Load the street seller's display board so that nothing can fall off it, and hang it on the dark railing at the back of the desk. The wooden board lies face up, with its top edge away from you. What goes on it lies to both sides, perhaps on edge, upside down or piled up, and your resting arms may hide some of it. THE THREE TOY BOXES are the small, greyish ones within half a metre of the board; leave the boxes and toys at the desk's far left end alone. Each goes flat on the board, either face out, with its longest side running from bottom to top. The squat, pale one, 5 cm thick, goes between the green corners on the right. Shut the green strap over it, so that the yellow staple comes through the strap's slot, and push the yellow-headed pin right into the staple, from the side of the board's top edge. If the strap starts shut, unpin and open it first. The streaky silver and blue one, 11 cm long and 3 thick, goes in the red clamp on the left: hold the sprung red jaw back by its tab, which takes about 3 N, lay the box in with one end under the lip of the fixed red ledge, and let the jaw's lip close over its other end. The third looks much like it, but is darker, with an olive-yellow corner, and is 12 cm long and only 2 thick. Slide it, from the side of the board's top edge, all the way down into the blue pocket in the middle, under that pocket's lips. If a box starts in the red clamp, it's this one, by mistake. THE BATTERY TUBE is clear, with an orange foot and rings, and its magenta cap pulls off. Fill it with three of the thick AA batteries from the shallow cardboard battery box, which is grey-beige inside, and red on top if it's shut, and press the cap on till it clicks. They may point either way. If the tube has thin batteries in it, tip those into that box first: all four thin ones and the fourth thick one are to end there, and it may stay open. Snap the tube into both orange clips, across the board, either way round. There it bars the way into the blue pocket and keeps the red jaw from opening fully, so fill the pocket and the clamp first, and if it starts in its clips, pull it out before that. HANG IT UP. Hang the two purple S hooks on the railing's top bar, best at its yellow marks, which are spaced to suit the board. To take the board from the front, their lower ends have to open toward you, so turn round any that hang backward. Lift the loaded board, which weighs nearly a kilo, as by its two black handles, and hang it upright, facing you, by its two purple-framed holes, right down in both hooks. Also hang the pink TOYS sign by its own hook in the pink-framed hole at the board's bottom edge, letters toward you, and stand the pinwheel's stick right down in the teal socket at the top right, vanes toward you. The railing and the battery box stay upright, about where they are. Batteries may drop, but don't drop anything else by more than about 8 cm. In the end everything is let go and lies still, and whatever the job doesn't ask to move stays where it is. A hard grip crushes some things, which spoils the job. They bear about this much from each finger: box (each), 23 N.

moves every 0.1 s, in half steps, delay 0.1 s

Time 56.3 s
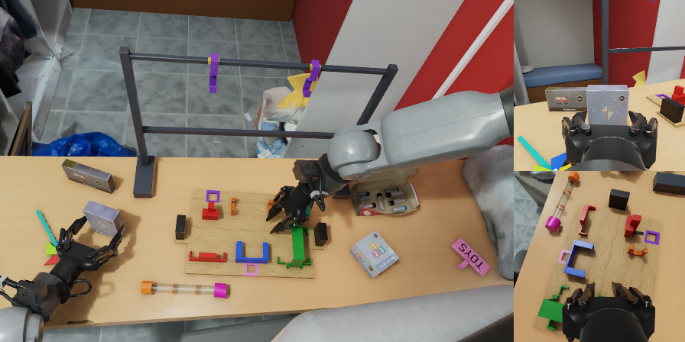C556 R536712351464593490472500596035e629577346 L443707348529526592595500470082e444647202

L498502500500500500488
L498502498498500500488
L498502498498500500488
L500502498500500500488
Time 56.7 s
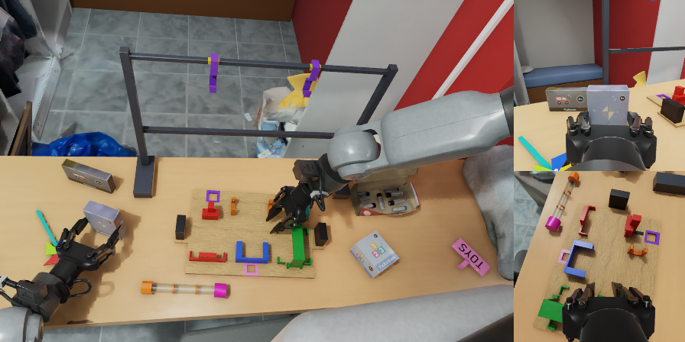C556 R536712351464593490472500596035e629577346 L443707348529526592596500470071e444647202

L500502500500500500494
L500502500500500500494
L500492500500500500494
L500482500500500500504
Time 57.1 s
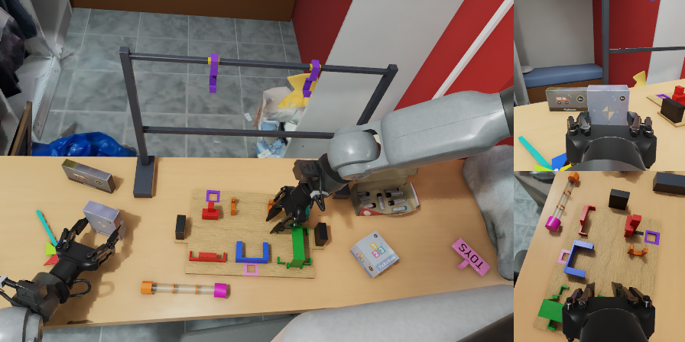C556 R536712351464593490472500596035e629577346 L442707348529526592596500470070e444647202

L500472500
L500466502
L501468504
L501468504
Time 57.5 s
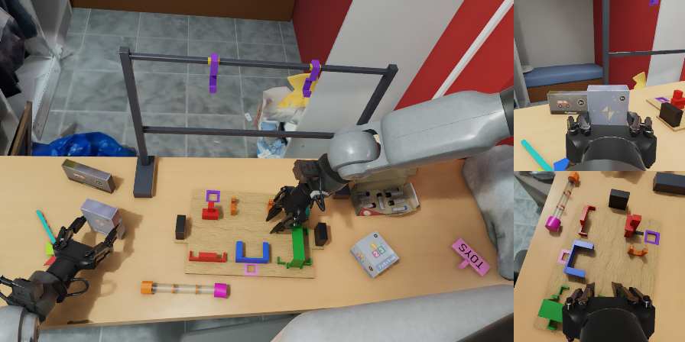C556 R536712351464593490472500596035e629577346 L442703347529527592596499471070e444645200

L502478502
L500488502
L500494502
L499494504
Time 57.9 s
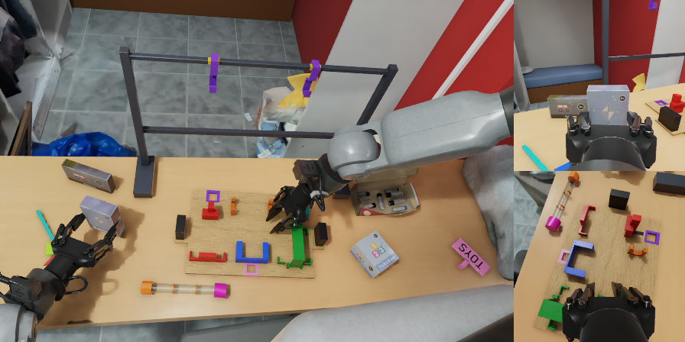C556 R536712351464593490472500596035e629577346 L442700347529527592595500470070e443644200

L499494504
L500494502
L500496502
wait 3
R485482504498504502500e504498499
R460448513493508509500e509494495
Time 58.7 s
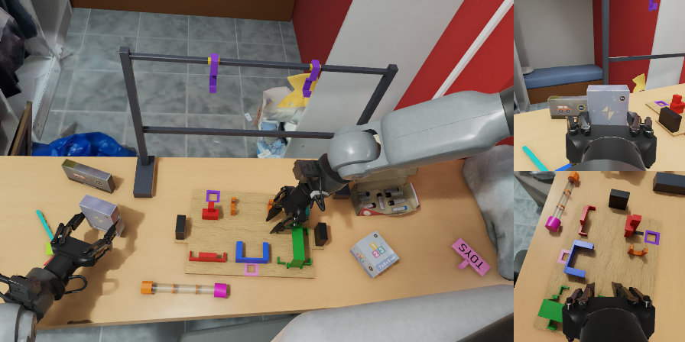C556 R535711350464593489473501596035e630577346 L442700347529526592596500470070e443644200

R449436517492510511500e511492495
R471462518497506506500e506496497
R491488507
hold
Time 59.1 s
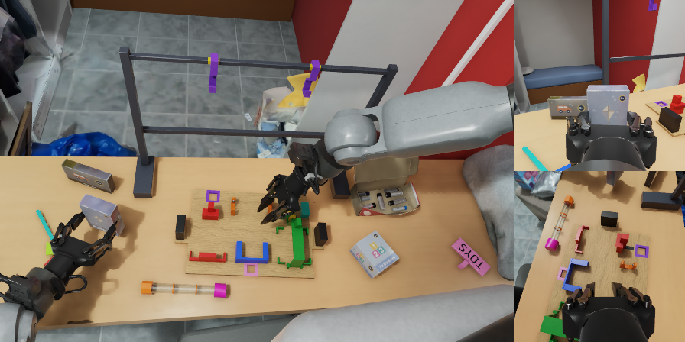C556 R529703352459590487477503597035e631577345 L442699347529526592595500470070e443644200

hold
hold
R468498516499506504500e487514508
R394494538497520510500e454546526
R339490542492528513500e424574536
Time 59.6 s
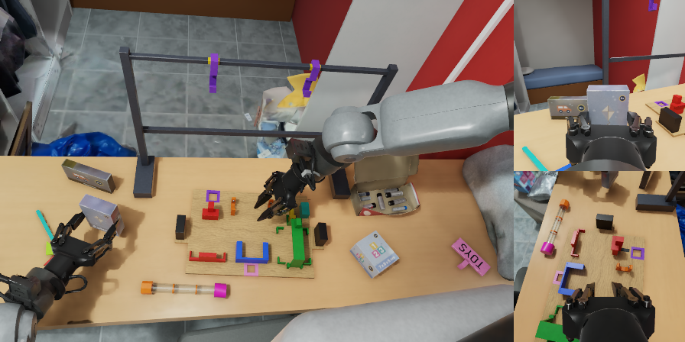C556 R524702356457589489482503598035e629579346 L442700347529526592595500470070e443644200

R356490518488522512500e431568529
R428498498493508507500e464536513
R480504495
R498502498
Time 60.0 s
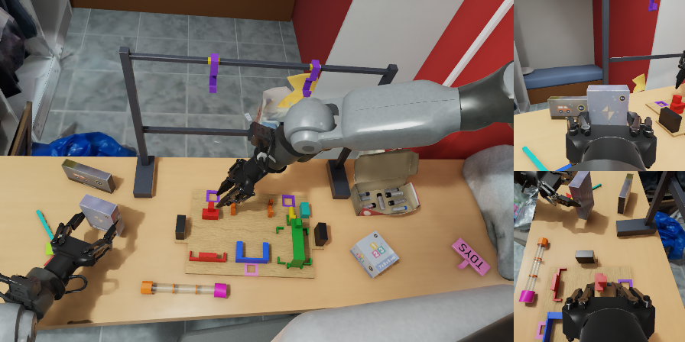C556 R503700360450586490494508600035e619589351 L442700347529526592595500470070e443644200

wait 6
R494510499
R488520498
R486524496
R488524496e469496502
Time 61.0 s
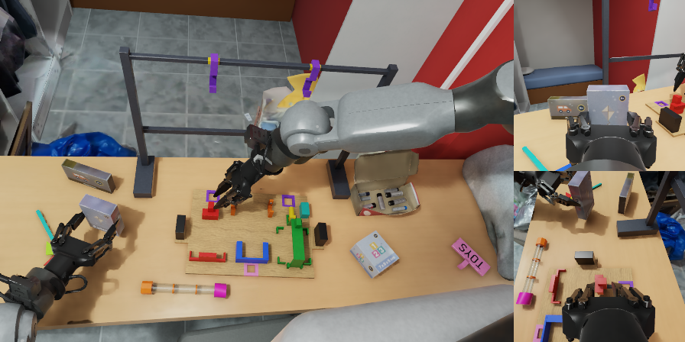C556 R501703360449586491494507600035e617590351 L442700347529526592595500470071e443644200

R492516497e474488498
R498514500
R494514503
R494516499
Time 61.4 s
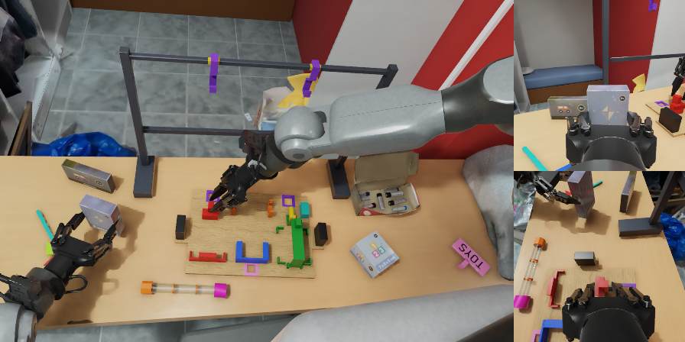C556 R499706359449586491494507600035e613590352 L442700347529526592595500470071e443644200

R496514497500500498493
R498508500500500500493
R500504500500500500486
R504504501498500498486
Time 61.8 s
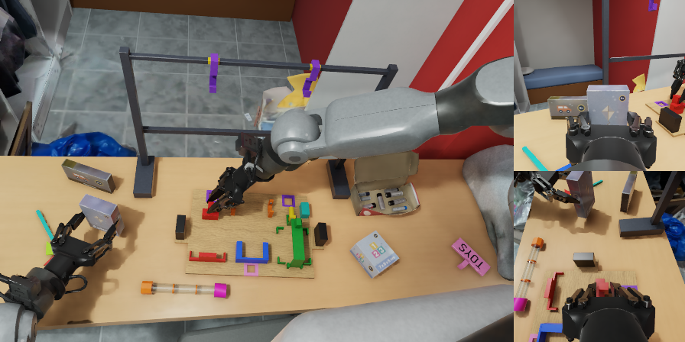C556 R498707359449586490493507600026e612591352 L442700347529526592595500470071e443644200

R504502503500500498486
R502502500500500500489
R502502500500500500493
R502502500500500500493
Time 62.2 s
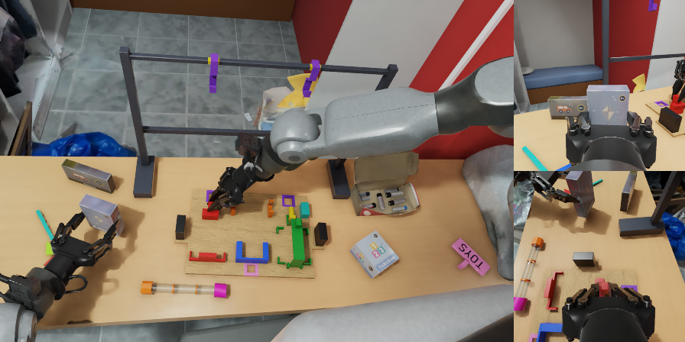C556 R498708359450586490493507600020e612591352 L442700347529526592595500470071e443644200

R502504500500500500493
R502506500
R503506506
R503506510
R502506512
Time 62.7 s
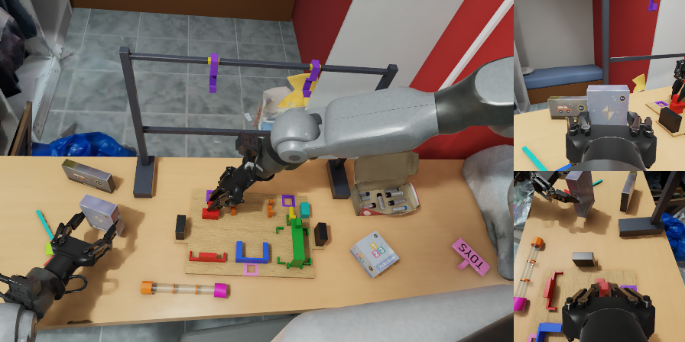C556 R498708360449586490493507599020e612591352 L442700347529526592595500470071e443644200

R502506512
R503506510
R503506510
R503508510
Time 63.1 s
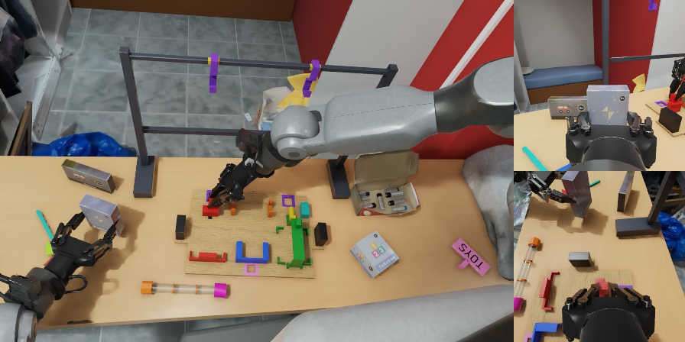C556 R498708362449586490493507599020e611591352 L442700347529526592595500470071e443644200

R503508510
R503508510
R503508510
R503508510
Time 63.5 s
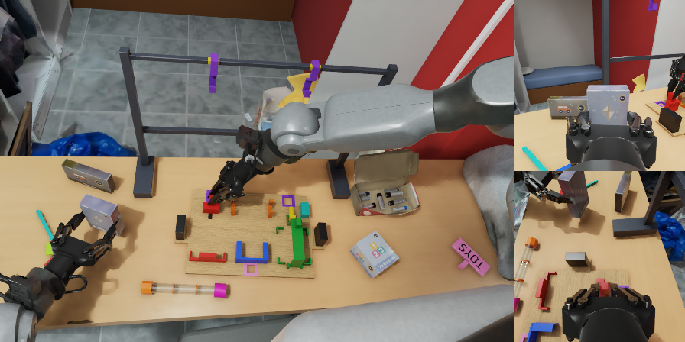C556 R498708364449586490493507600020e611591352 L442700347529526592595500470071e443644200

R503508508
R503508508
R503508508
R503508506
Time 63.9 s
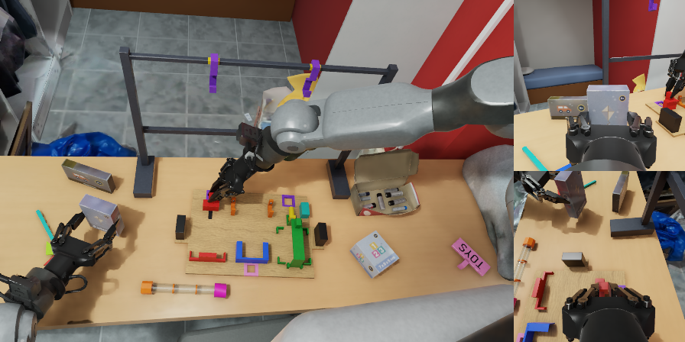C556 R498708366449586490493507600020e611592352 L442700347529526592595500470071e443644200

R504508503
R502508500
R502508498
R502508498
R502508498
R502508498
R502508498
R502508498
R502508498
R502508498
R502508498
R502508498
R502508498 L506496503499504504500e496494501
R502508498 L522486505500514514500e482482510
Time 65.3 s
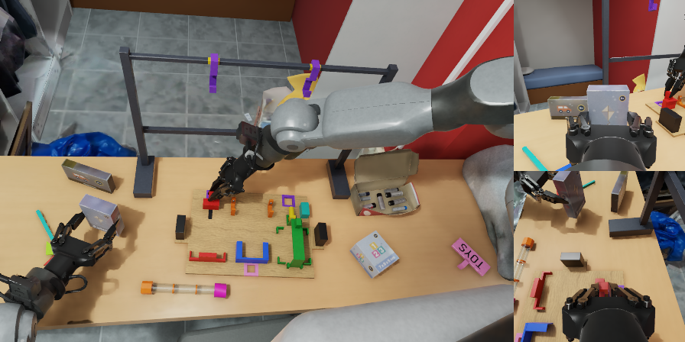C556 R498708366449586490493507600020e611592352 L443699348529526592595500470071e443643200

R502508498 L545472508500530528500e465464519
R502508498 L569464510498546542500e451446534
R502508498 L588462506499558552500e441432548
R502508498 L604468496500570561500e437418562
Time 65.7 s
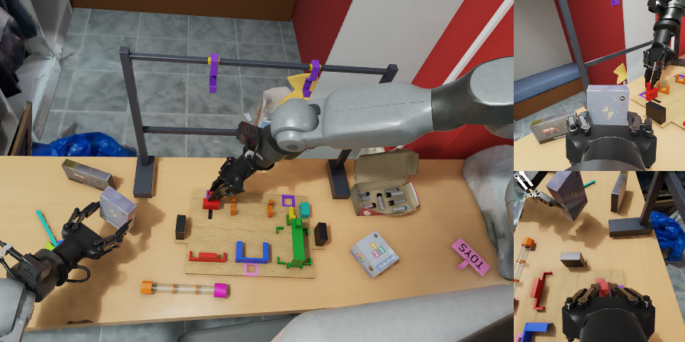C556 R498708366449586490493507600020e611592352 L453695349544537582582522447071e435635206

R502508498 L611482483499580566500e437410578
R502508498 L609496471498586572500e440404595
R502508498 L601508458500590575500e451400608
R502508498 L590514452500594575500e463402620
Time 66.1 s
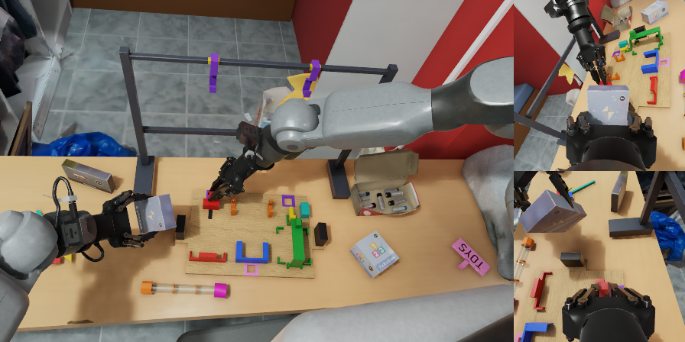C556 R498708366449586490493507600020e611592352 L474693345557565550518549415071e423616224

R502508498 L573518452502596575500e478410630
R502508498 L558514460506594572500e492416632
R502508498 L545510468507590568500e506426630
R502508498 L543504482510584560500e517438626
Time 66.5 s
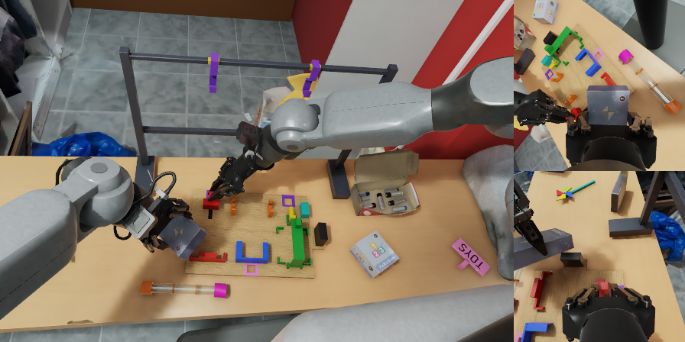C556 R498708366449586490493507600020e611592352 L488697335530594516428533439071e419596253

R502508498 L541500494513576550500e524450614
R502508498 L539496497512566542500e529462597
R502508498 L536492503512554532500e529472581
R502508498 L532492504511540522500e522482558
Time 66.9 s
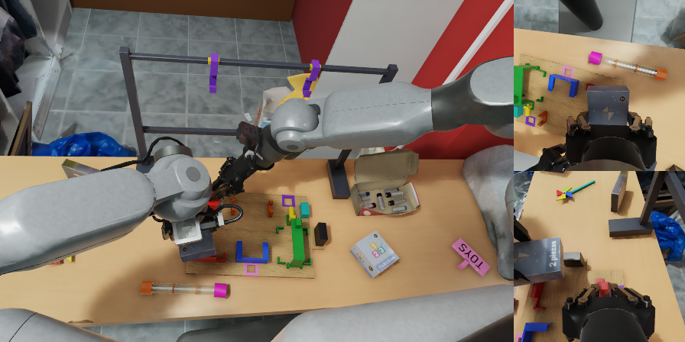C556 R498708366449586490493507600020e611592352 L494696335508598516403511479071e423588272

R502508498 L518496502506524513500e513490534
R502508498 L508500499501510504500e506498513
R502508498
R502508498
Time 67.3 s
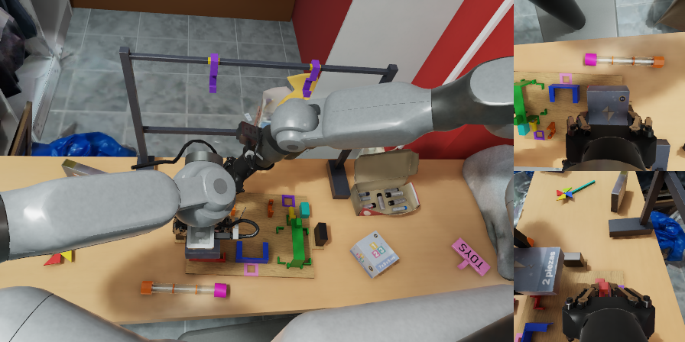C556 R498708366449586490493507600020e611592352 L497696336503598519400504495071e427586281

R502508498
R502508498
R502508498
R502508498
R502508498
R502508498
R502508498
R502508498
R502508498
R502508498
R502508498
R502508498 L503522523506500503500e512504530
R502508498 L513562564513504508500e533518579
R502508498 L521576566511508508500e540526590
R502508498 L514544532506504503500e522516547
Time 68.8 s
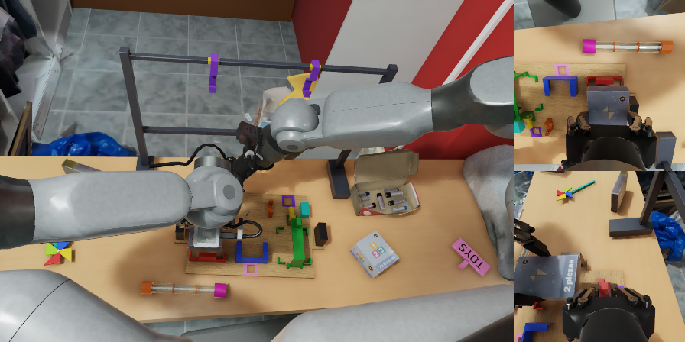C556 R498708366449586490493507600020e611592352 L499703344500597525400500497071e429587287

R502508498 L503510508
R502508498
R502508498
R502508498
R502508498
R502508498
R502508498
R502508498
R502508498
R502508498
R502508498
R502508498
R502508498
R502508498 L500510498498500500500
R502508498 L501518496
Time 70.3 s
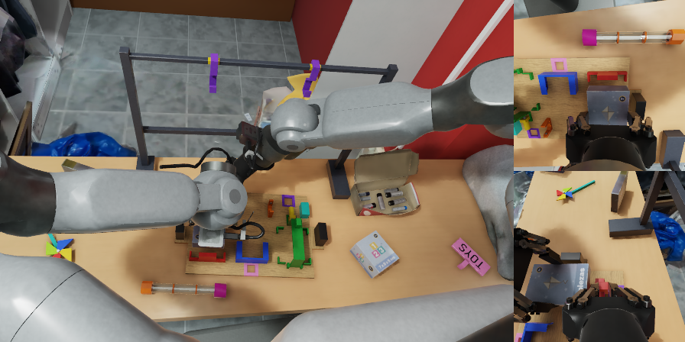C556 R498708366449586490493507600020e611592352 L500706347500596527400500498071e432589292

R502508498 L501524494
R502508498 L501522496
R502508498 L500514498
R502508498 L498514500
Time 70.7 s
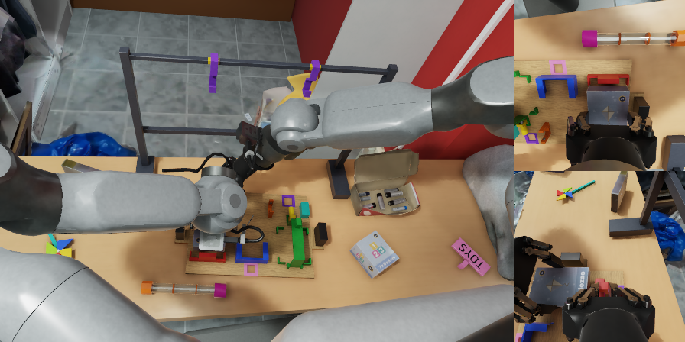C556 R498708366449586490493507600020e611592352 L501710346500597526400500498071e433591294

R502508498 L498516500
R502508498 L498516498
R502508498 L500514500
R502508498 L500514500
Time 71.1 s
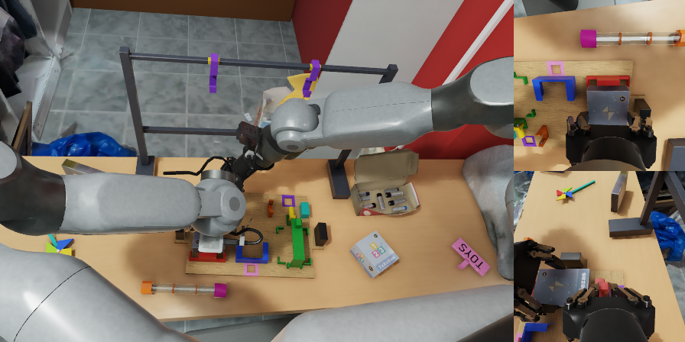C556 R498708366449586490493507600020e611592352 L501713346500597526400500498071e433592295

R502508498 L498514500
R502508498 L498512498
R502508498 L500510500
R502508498 L500510500
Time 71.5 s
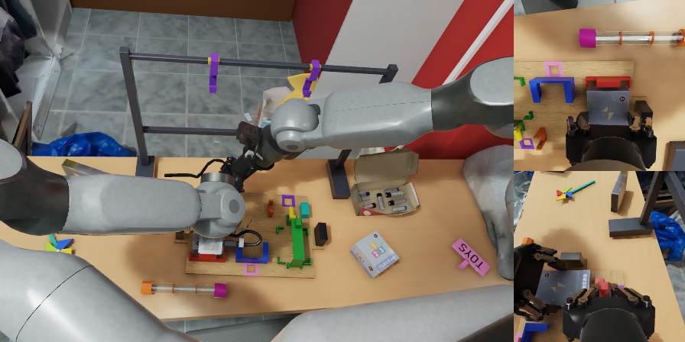C556 R498708366449586490493507600020e611592352 L501715346500597526400500498071e433593296

R502508498 L498510500
R502508498 L498512498
R502508498 L500510498
R502508498 L501506496
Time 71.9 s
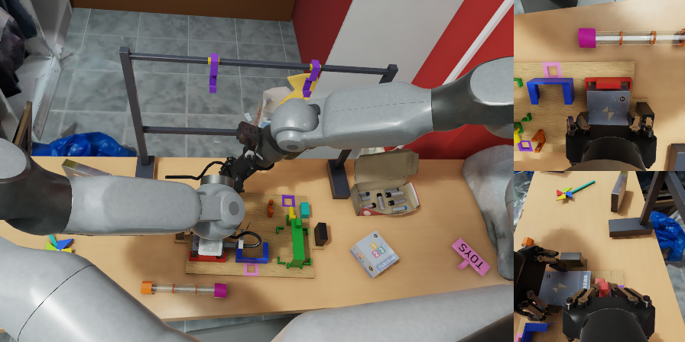C556 R498708366449586490493507600020e611592352 L501717346500597526400500498071e434594296

R502508498 L499502492
R502508498 L500502488
R502508498 L500502486
R502508498 L500502488
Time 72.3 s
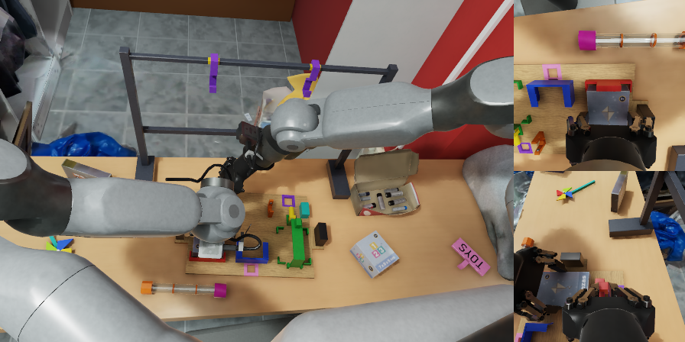C556 R498708366449586490493507600020e611592352 L501717345500596526400500498071e434594296

R502508498 L499502490
R502508498 L499502492
R502508498 L499502494
R502508498 L499502496
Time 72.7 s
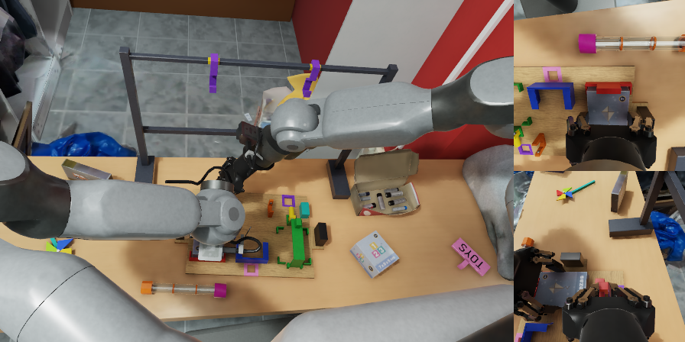C556 R498708366449586490493507600020e611592352 L501717344500596526400500498071e433594296

R502508498
R502508498
R502508498
R502508498
R502508498
R502508498
R502508498
R502508498
R502508498
R502508498
R503508490
R503508480
R504508472
R504508470
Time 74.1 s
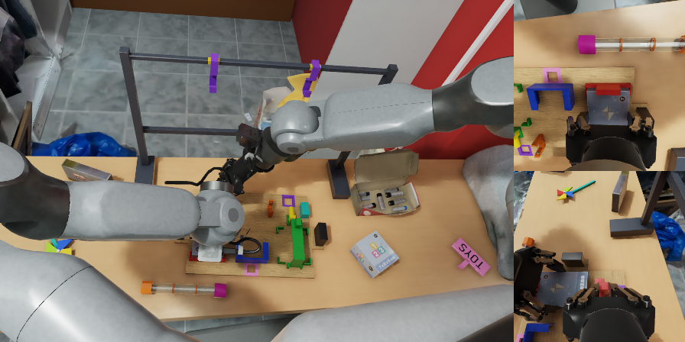C556 R498708365449586491494507600020e611591352 L501717344500597526400500498071e433594296

R504504472
R503500476
R504500486498500498514 L500500500498500500514
R503500494498500498513 L500500500498500500510
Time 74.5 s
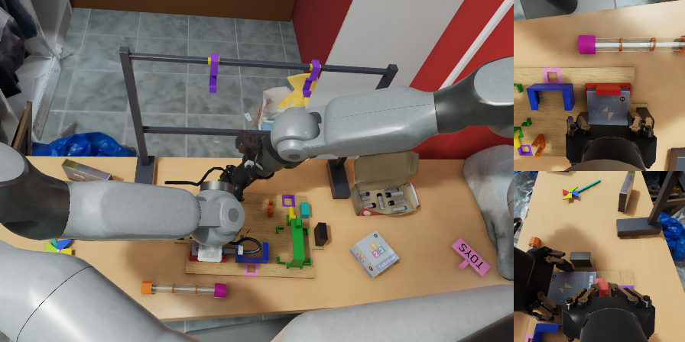C556 R498708360450586491493507600021e612591352 L501717343500597526400500498072e433594296

R502500500500500500510 L499498504500500500506
L501498506
L501498504
L501498504
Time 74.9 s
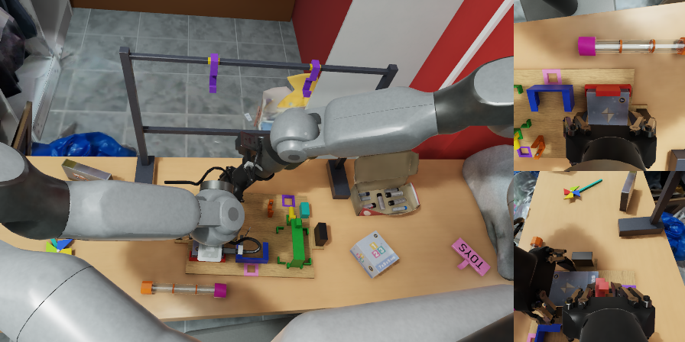C556 R498708360450586490493507599032e612591352 L501717343500597525400500498081e433594296

hold
R506492503 L500486498
R510484503 L501476494
R512478504 L501472492
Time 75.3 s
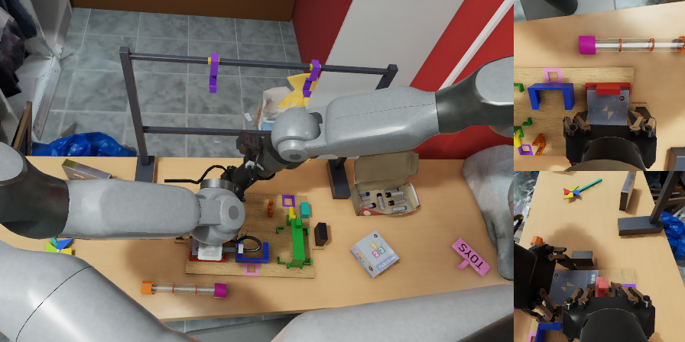C556 R499707360450586490493507599032e613590352 L500715343499597525400500498081e433593295

R510476503 L501472490
R508476503500502500513 L501470490
R506474503500502500513 L501470490
R504474503500500502509e503472492 L501470492500502500494
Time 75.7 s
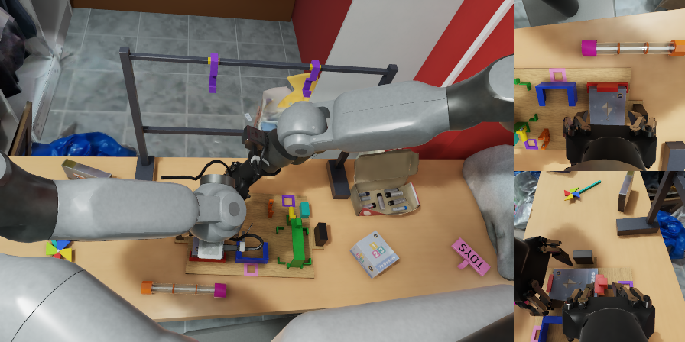C556 R501703361450586491494507600039e615587351 L500710342499597525400500498081e432591292

R504474503e501470492 L501472492500502500494
R506486503 L501482496500500500488
R500494498 L501494496500500500488
L501500496500500500488
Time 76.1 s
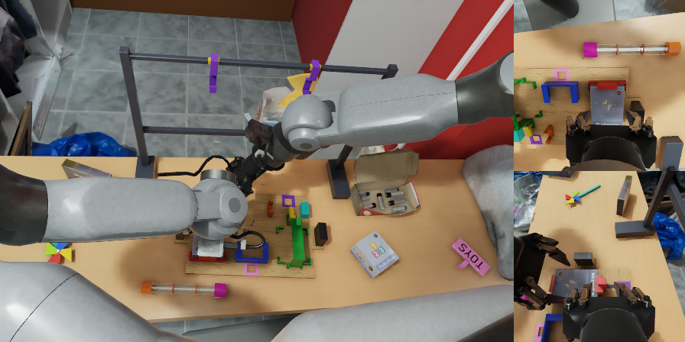C556 R502700361450586491494507600045e615583350 L501706341499597525400500499070e431589290

L500500498500500500488
L500500498500500500488
L500500498500500500488
L500500498500500500488
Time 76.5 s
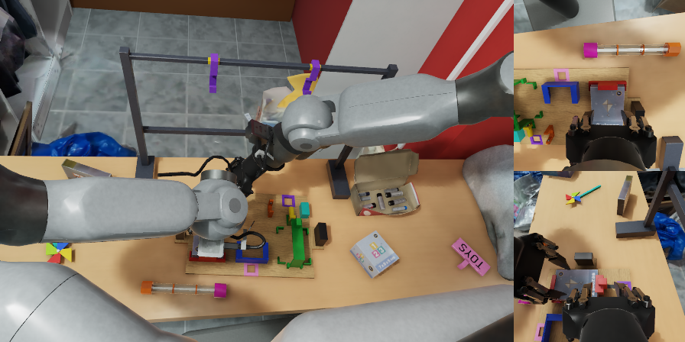C556 R502699361450586490494507600045e615583350 L501705341500597525400500499054e431589290

L500500500500500500492
hold
hold
hold
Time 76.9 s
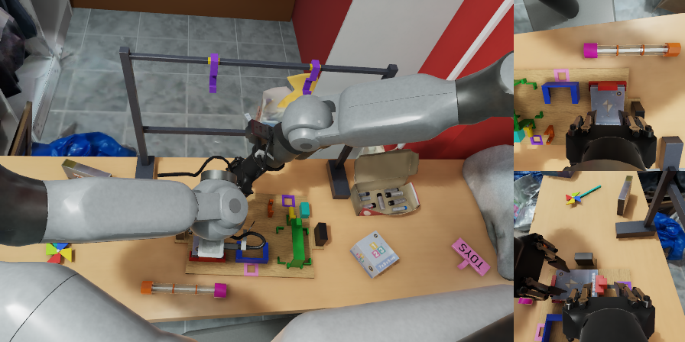C556 R502699361450586490494507600045e615583350 L501705341499597525400500499045e430589289

L446498539504470503500e493508489
L342490591509414511500e482520473
L314488589508404513500e482522471
L401492545505452507500e490510484
L476500511502490502500
